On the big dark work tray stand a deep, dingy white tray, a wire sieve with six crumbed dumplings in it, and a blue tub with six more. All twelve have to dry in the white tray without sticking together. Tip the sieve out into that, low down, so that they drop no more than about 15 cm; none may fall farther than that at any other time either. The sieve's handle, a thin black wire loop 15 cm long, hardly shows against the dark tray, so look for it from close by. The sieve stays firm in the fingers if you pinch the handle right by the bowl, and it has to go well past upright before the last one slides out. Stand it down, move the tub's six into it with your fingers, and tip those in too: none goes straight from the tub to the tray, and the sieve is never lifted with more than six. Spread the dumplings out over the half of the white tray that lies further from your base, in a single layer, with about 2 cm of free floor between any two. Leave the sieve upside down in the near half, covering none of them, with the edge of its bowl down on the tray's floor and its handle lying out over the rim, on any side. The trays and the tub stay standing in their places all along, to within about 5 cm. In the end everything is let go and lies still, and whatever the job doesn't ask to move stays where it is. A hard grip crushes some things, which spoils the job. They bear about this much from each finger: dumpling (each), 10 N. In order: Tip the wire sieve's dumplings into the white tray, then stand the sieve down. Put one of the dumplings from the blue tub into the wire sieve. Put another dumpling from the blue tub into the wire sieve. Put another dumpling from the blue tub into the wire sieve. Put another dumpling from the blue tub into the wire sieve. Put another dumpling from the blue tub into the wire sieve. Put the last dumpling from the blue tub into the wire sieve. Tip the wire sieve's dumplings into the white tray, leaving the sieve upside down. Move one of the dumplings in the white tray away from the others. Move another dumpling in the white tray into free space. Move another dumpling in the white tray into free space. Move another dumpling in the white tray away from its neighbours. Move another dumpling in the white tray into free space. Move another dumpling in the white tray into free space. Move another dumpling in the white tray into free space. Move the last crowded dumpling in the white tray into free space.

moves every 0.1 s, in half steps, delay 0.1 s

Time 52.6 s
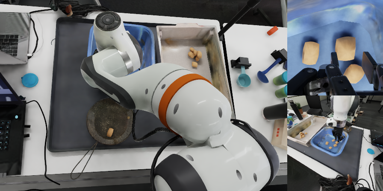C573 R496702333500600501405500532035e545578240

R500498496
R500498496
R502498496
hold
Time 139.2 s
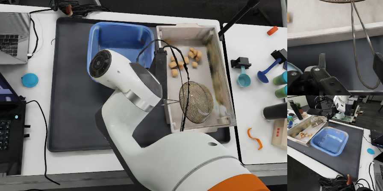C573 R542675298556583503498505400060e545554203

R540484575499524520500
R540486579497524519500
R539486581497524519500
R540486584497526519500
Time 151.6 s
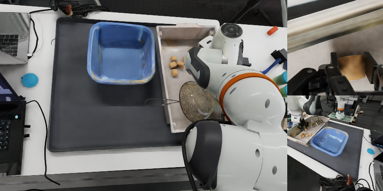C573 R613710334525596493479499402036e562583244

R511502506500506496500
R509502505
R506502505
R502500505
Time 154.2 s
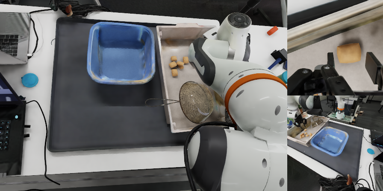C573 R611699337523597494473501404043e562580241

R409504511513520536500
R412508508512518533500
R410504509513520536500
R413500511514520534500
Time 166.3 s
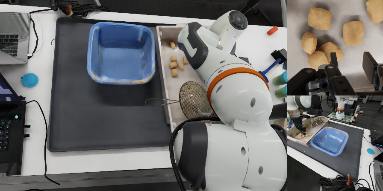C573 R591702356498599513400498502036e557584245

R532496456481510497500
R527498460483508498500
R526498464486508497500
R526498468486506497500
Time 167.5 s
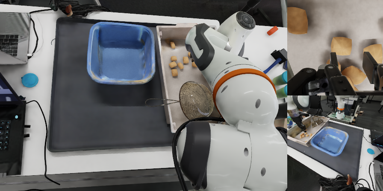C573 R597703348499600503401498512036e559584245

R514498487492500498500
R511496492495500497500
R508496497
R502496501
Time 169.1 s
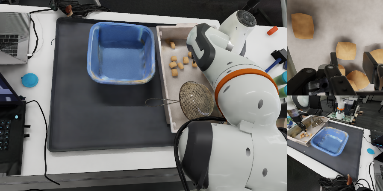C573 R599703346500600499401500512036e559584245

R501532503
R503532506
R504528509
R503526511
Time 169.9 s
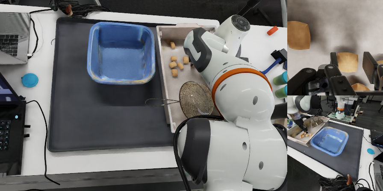C573 R598709344499600498401500512036e560586246

R504518513
R504514513
R504510513
R502508513
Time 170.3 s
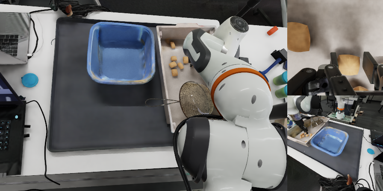C573 R598710344500600497401500512036e560587247

R502508513
R502508510
R501506507
R500504504
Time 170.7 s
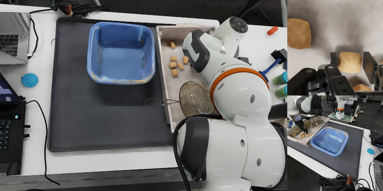C573 R599711346501600499401501512036e560587247

hold
hold
hold
hold
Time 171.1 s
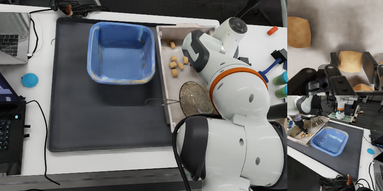C573 R599712346500600500401500512036e560588248

hold
hold
R501498498499500502493
R501498498499500502493
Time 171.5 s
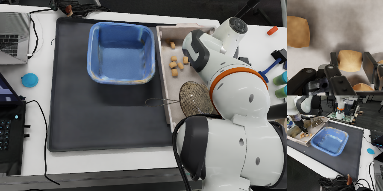C573 R599712346500600500401500512035e560588248

R501498498498498499495
hold
R499464493
R499430488498494499500
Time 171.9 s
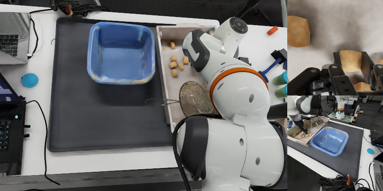C573 R599711347500600500401500513029e560588247

R500430457497482501500
R499438428496472500500
R498460422496474500500
R496484412494474499500
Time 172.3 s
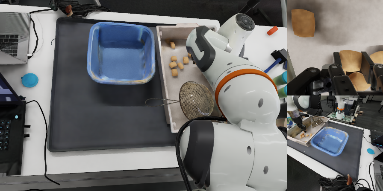C573 R599704345499600501400499505029e560584245

R496500417496476498500
R495504432499480497500
R494512447499484497500
R493514461501488498500
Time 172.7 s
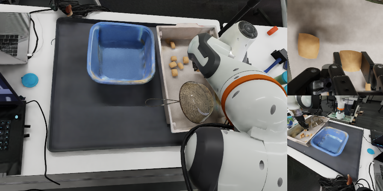C573 R600705337499600499400499496029e561579241

R493516469501492498500
R495510475501494498500
R497508480
R498510483
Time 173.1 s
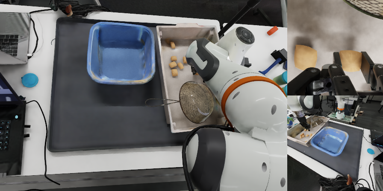C573 R599708334499600499400499493029e561579241

R498512486
R498512487
R499514488
R500516491
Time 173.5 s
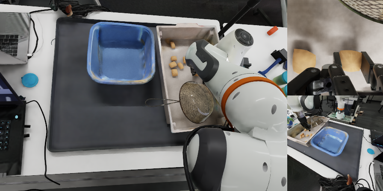C573 R599709333498600499400498493029e561579241

R500514491
R500510491
R499506493
R499504493
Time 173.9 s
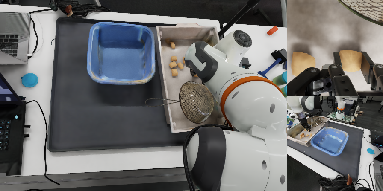C573 R599711333499600499400499493029e561579241

R499502493
R499502493
R500502491
R502500492
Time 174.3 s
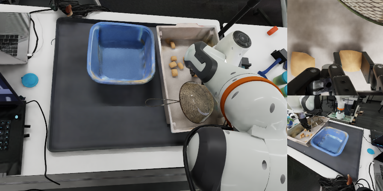C573 R599711333499600499400499492029e561579241

R501496494
R501496494
R501496494
R498496495
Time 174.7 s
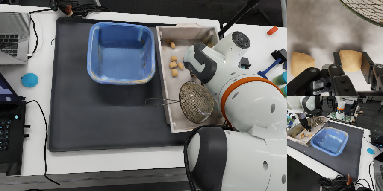C573 R599712333500600499400500491029e562579241

R497496496
R496496498
hold
hold
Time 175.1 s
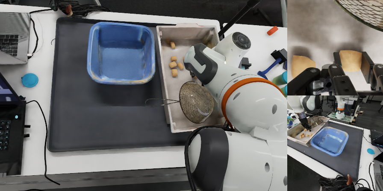C573 R599711332500600499400500491029e562579241

hold
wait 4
R501500503500500500507
R501500503500500500507
R502460505499496497505
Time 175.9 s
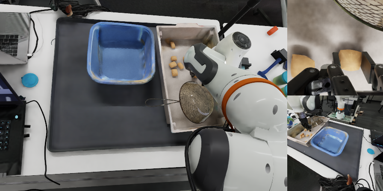C573 R599711332500600499400499491034e562578240

R503420508499492497500
R505422516500480496500
R505436521498468495500
R507466526497456494500
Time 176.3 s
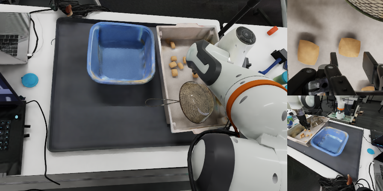C573 R599703334502600501401502486036e562576238

R508492531495448493500
R510506537493444492500
R515512541493444492500
R519516546493442492500
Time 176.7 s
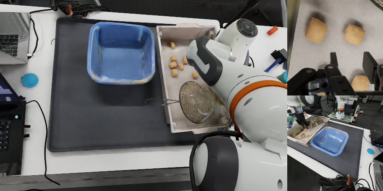C573 R600698338506600502407507463036e562575237

R521516547493442492500
R522516550494442490500
R522516550494442490500
R520516549493444492500
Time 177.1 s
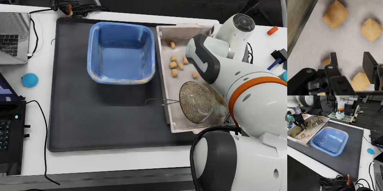C573 R602699343511599504421511439036e563577239

R517516545495450493500
R515516540494456495500
R513516532496470495500
R512516529496472495500
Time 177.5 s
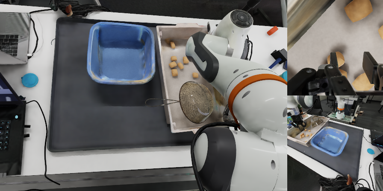C573 R603699348514599506437513423036e564580241

R510514528496472495500
R512514529497470496500
R511514531497470496500
R511516526496476498500
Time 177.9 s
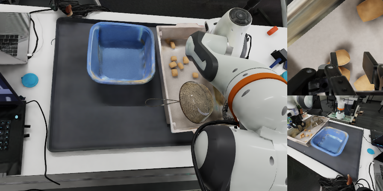C573 R604699350516599507448514416036e565581242

R510516523498484499500
R509518518498490499500
R508516515498494499500
R506516514498494499500
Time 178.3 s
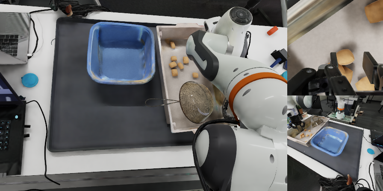C573 R604699351516598508453514413036e566582243

R504516513
R505514512
R503512508
R503506504
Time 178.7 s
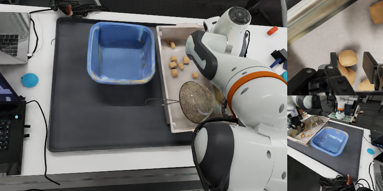C573 R605700353516598508455514412036e566584244

hold
R498496499
R497494496
R496496495
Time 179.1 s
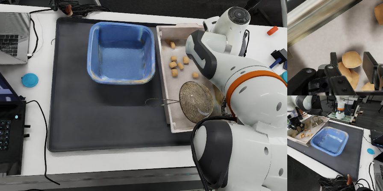C573 R605701354516598508455514412036e567585245

R497498494
R498498495
R498498495
R497498496
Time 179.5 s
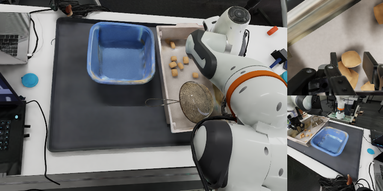C573 R605701354516598507455514412036e566585245

R497498496
R497496496
R497514496
R495526497
R495536497
R496538500
R498540504
R501536507
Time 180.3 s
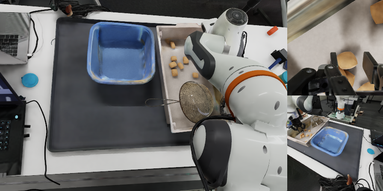C573 R604704352516599506455512411036e567586245

R503534508
R505530512
R504528513
R504528513505502498500
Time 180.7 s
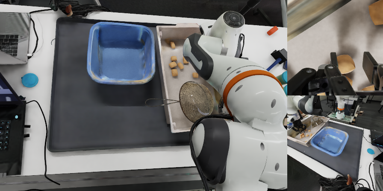C573 R604707351515599505456511411036e567587246

R503524515505502498500
R503520515507502499500
R503516515507502499500
R503514515507502499500
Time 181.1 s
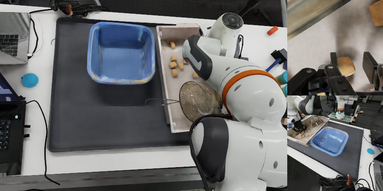C573 R604709351515599505456511411036e567588247

R503514515505502498500
R503512515505502498500
R502512513
R502508510
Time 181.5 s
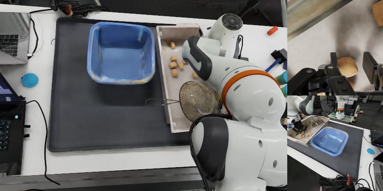C573 R604710352515599506456512411036e567589247

R501504507
R502500505
R501498503
hold
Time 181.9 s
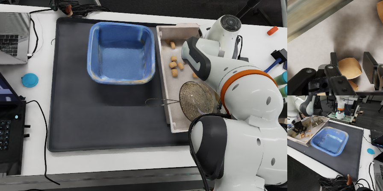C573 R604711353516599507455513412036e567590248

hold
hold
hold
R501500498500500500489
R501500498500500500489
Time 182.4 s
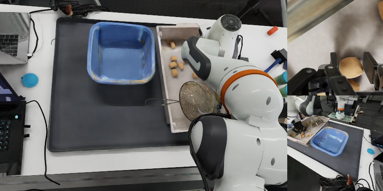C573 R604711353516598507455514412035e567590248

R501498498500500500492
hold
R500456496498502499500
R501416494496506498500
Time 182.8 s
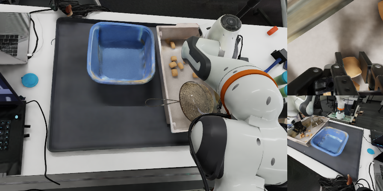C573 R604711353516598507455514412025e567589247

R499416484488518496500
R499426472481528493500
R498454465474536489500
R497478462471542487500
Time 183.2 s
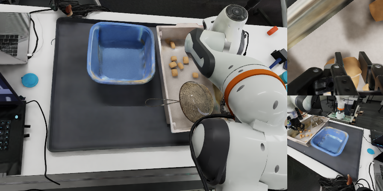C573 R605702353517599502447511416025e566587246

R498490465472544485500
R501496471470546484500
R506500476471546483500
R508500477471546483500
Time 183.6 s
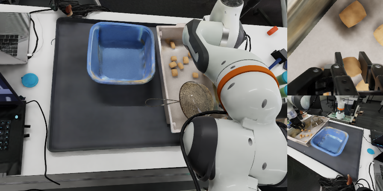C573 R603700347520597484430503429025e563590248

R508506484474540484500
R506512488476536485500
R505524494483526489500
R502532501488516492500
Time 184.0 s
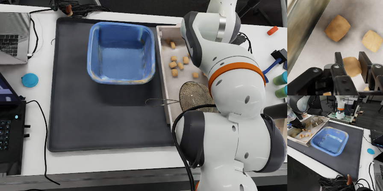C573 R604701343521592468417500445025e563598253

R499534502493510496500
R497522501495506497500
R497514501
R497508501
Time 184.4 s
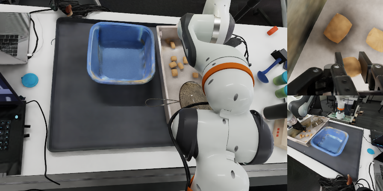C573 R604707343522591464414501449025e563605255

R498508499
R498510499
R498506499
R498508499
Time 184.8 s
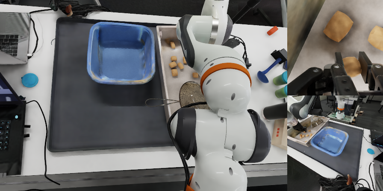C573 R604709343522591464414501449025e563607256

R498508499
R498504499
hold
hold
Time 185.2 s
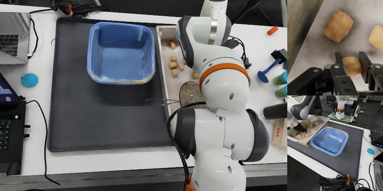C573 R604710343522590463414501449025e563608256

hold
R499498502499502502521
R499498502499502502521
R496470503501508503518
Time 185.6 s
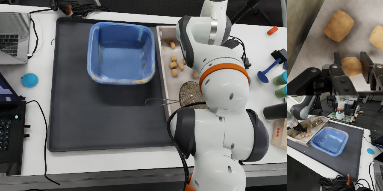C573 R605710343522590463414501449033e563608256

R494440503504514502508
R489442508509526500500
R486452511512536499500
R482470509513544500500
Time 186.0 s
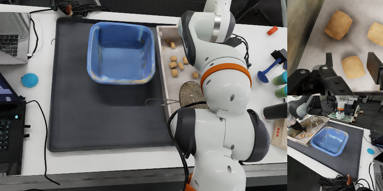C573 R604706345520591464410503456046e564608256

R482482509515548501500
R484490510516550499500
R486490511516550499500
R485490515519552499500
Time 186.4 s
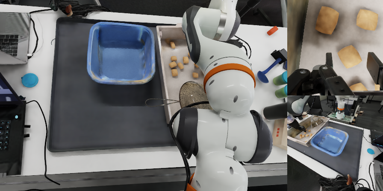C573 R602704347513594467402506479046e564607256

R485490517520552497500
R485490517522552498500
R484490514519552499500
R482490509519552499500
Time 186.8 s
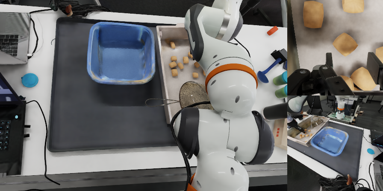C573 R601704351507596473401508506046e565606256

R483488507519552499500
R484490505520552497500
R483488502520552497500
R479488501519552499500
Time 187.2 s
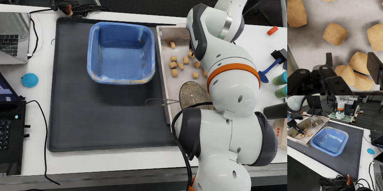C573 R599704355502598481406508532046e565604255

R478488500519552499500
R479488498517550498500
R479490496517548498500
R482490491513536498500
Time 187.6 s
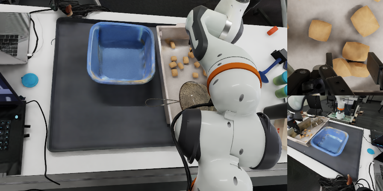C573 R598704358500600490417505556046e563601254

R483490489513536498500
R482490491514540498500
R485488490512534499500
R488488485507522499500
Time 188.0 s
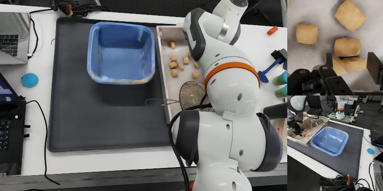C573 R596704360500600497429502571046e561598253

R490488479504510500500
R492490480
R492490480
R492490480
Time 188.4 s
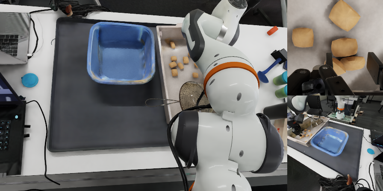C573 R596704361500600499434501575046e560596252

R493494478
R495502475
R497512476
R500518482
